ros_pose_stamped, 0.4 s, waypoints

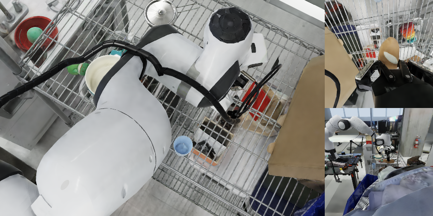R 784 -88 97, 14 -2 -99, 8 100 -1, 49. Camera 422 -152 953, 24 16 -96, 55 -83 0
pose: {position: {x: 0.7843, y: -0.0882, z: 0.0972}, orientation: {x: 0.039, y: 0.997, z: -0.008, w: 0.072}}
gripper: {position: 0.0495}

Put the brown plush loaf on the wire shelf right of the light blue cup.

pose: {position: {x: 0.7134, y: -0.1399, z: 0.1247}, orientation: {x: 0.039, y: 0.997, z: -0.002, w: 0.068}}
gripper: {position: 0.0091}
